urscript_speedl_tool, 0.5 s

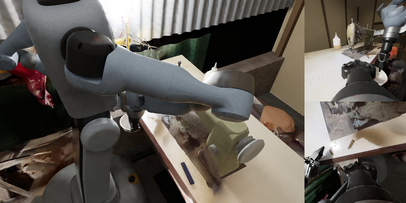R -90 809 688, -13 96 27, 22 29 -93, 3. L -48 731 824, 88 26 -39, -40 0 -92, 0. Camera 754, 0 67 74, 100 0 0

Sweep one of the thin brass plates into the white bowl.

speedl(in_tool([0.000, 0.000, 0.000, 0.00, 0.00, 0.00]), a=5) # right
rq_move(255) # right
speedl(in_tool([-0.028, 0.000, 0.008, 0.00, 0.00, 0.00]), a=5) # left
rq_move(255) # left
